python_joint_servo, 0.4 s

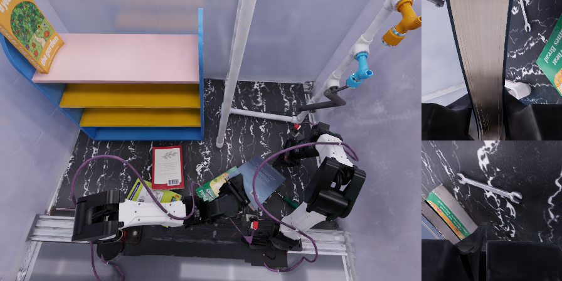R joints -21 106 70 -59 -36 -7, 291 -318 60, 15 56 -81, -21 -79 -58, 0. L joints -80 103 62 13 -28 76, 188 -153 150, 58 -70 -42, -28 31 -91, 17. Camera -28 -41 903, 44 0 -90, 4 -100 2
right.servo_j([-0.373, 1.848, 1.222, -1.022, -0.624, -0.127])
right.gripper.move(0.000)
left.servo_j([-1.402, 1.792, 1.075, 0.222, -0.482, 1.320])
left.gripper.move(0.017)

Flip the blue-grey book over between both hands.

right.servo_j([-0.373, 1.848, 1.222, -1.022, -0.624, -0.126])
left.servo_j([-1.403, 1.806, 1.079, 0.202, -0.481, 1.315])
left.gripper.move(0.000)
